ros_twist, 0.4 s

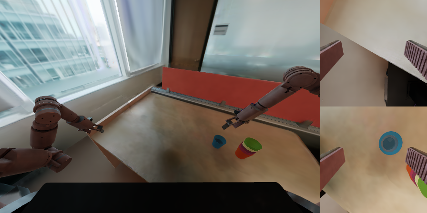R 407 -411 245, 18 18 -97, 23 -96 -14, 80. L 439 436 161, 29 -2 -96, 1 -100 2, 81. Base. Camera 56 2 675, 79 0 -61, 0 -100 0

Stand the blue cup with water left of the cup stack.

finished: true
